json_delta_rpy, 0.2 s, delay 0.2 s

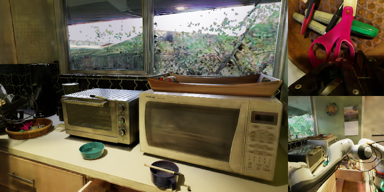R 606 606 41, 37 -2 -93, -93 4 -37, 21. Camera 52 -625 438, 85 49 -19, 50 -87 -1

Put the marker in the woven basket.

{"arm": {"position": {"x": -0.1, "y": -0.3, "z": 0.1}}}
